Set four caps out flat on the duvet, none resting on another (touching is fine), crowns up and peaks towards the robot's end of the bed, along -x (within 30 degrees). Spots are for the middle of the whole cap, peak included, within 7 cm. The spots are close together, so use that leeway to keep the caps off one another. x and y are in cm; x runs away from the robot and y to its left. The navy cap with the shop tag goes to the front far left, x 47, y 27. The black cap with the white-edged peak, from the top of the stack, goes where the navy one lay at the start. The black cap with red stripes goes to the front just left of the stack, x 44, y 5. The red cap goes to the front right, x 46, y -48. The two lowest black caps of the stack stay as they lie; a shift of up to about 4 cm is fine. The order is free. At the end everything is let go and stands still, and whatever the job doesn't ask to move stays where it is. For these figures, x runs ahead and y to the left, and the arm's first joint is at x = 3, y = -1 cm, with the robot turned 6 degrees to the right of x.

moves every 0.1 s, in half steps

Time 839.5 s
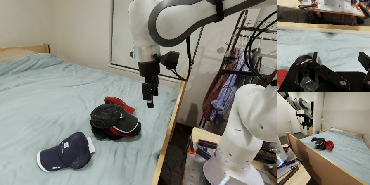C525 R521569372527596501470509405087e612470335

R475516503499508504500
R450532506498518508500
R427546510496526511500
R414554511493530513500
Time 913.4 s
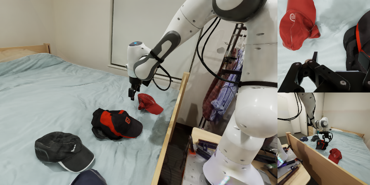C525 R504606453509596527467528410087e571477371

R470498414496440497500
R470498414496440499500
R468496416496440499500
R468496416496440499500
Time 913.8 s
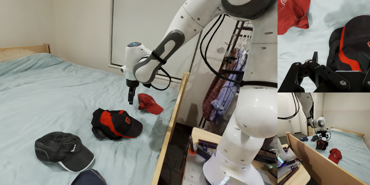C525 R500606441505596526494526404087e573475367

R468496414494440499500
R466496414494442501500
R476496438495458503500
R478496445495460503500
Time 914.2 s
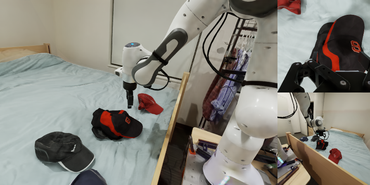C525 R495606430502597524518523404087e574474364

R480496449495462503500
R478496449495464503500
R481496462497472505500
R482496466499474506500
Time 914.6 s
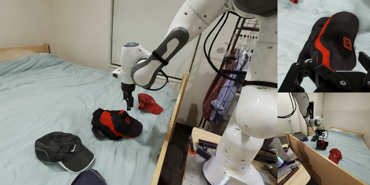C525 R493606424500598522531521407087e575474362

R486496471499476506500
R486496471499478506500
R487496471497480505500
R487496473497480505500
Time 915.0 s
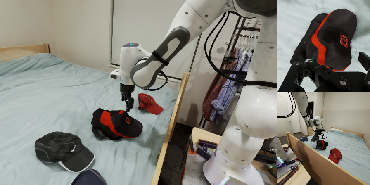C525 R491606420499598521539520410087e575473361

R487496475499482506500
R487496475499482506500
R488496477499484506500
R491496484499486506500
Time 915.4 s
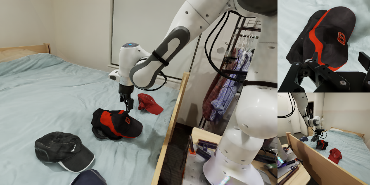C525 R490606418498598520544519412087e575473361

R492496488499490506500
R493496493499492506500
R495496493499492506500
R495496493499492506500
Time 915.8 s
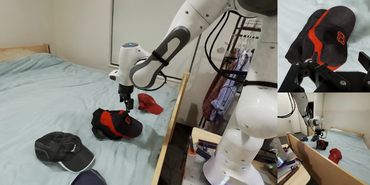C525 R490606417498598520545518413087e575473361

R495496493499494506500
R495496495501496506500
R498496498
hold
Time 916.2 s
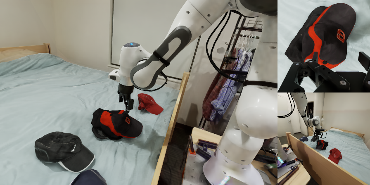C525 R489606416495598520547520414087e576473360

hold
hold
hold
hold
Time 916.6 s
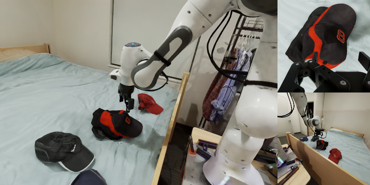C525 R490606416495598520547520414087e576473360

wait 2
R497532505
R496560511500498500500
R496560511
R494576517
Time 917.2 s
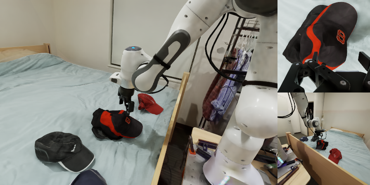C525 R490611416494598519548520415087e574474362

R492576521
R491570523
R487564522
R485556522
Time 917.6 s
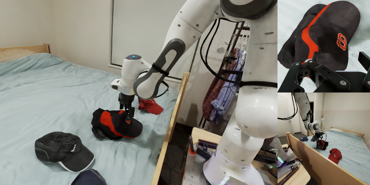C525 R491619417494598518549519415087e569477367

R482548521
R482538519
R482534519
R482530517
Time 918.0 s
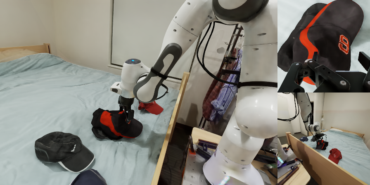C525 R491623418494598518549519415087e567479369

R482530517
R485532515
R485532515
R485530515
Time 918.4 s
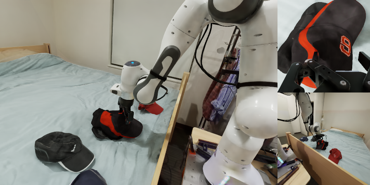C525 R490626419494598518548519415087e565480371

R485524515
R485520513
R485516513
R485514511
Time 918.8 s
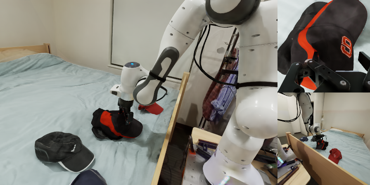C525 R490627419494598518548519415087e564481372

R487514512
R487514512
R488512510
R491510506
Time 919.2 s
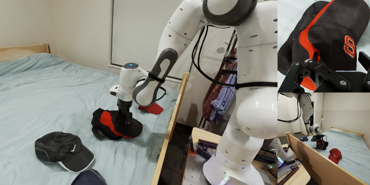C525 R489629420494598519548520414087e562482372

R495506503
hold
hold
R504496501
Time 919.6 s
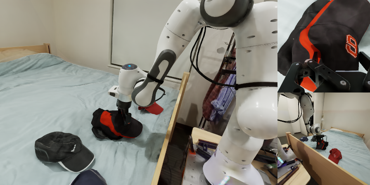C525 R488630421494598520547520414087e561483373

R504496501
R504496499
R502496498
R502496498
R502496498
R502496498
R502496498
R502496498500500498460
R502496498500500498460
R502496498500500498460
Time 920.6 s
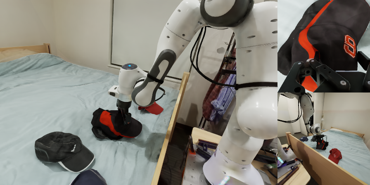C525 R488629421494598520547520414082e561483373

R504498499500500498460
R504498499500500498460
R504498499500500498460
R502498498
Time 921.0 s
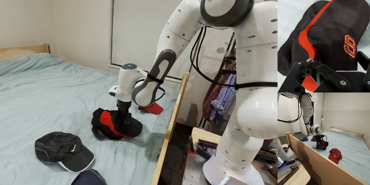C525 R488629421495598520548520414082e561483372

hold
hold
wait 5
R500480498
R500460498
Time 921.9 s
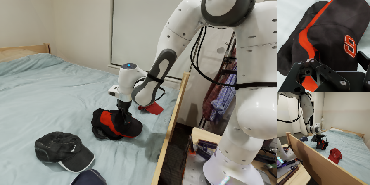C525 R488628421495598520548520414082e562482372

R502438488
R505424476
R510414461
R516410452
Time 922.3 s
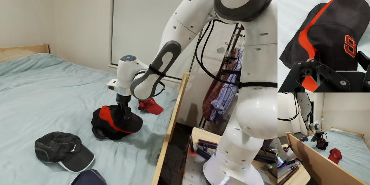C525 R487618418496598522546521414082e567478367

R518436463496496501490
R517462475496496501490
R515488487496496501490
R511502494494496501490
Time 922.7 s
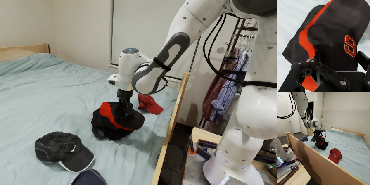C525 R489611415496597522546522414082e573474362

R507506497494496501490
R502504498496496501490
hold
R496502497
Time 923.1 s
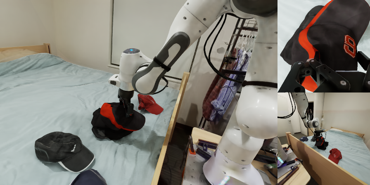C525 R490611415496598520547520414082e573474362

R496500497
R496500499
hold
hold
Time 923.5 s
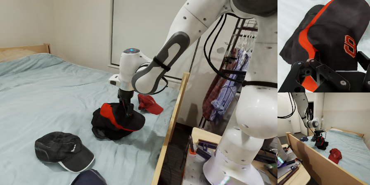C525 R490611415495598520548520414082e573474362

hold
hold
hold
hold
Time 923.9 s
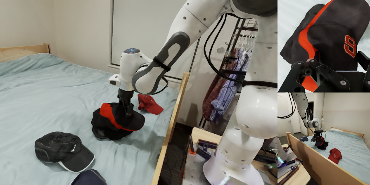C525 R490611415495598520548520414082e573474362

R504504470494506499490
R510506441490514498490
R515506415488520498490
R520504402486524497490
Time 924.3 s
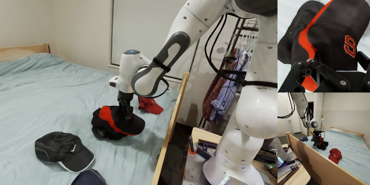C525 R490613407495599515543516411082e573474361

R523500396486528497490
R527498395487528495490
R529500398487528493490
R529504398487528493490
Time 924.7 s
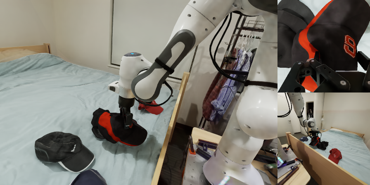C525 R492615392496600508533508406082e575472356

R526506403487528493490
R526514403487530493490
R525520405485530493490
R524522411487528493490
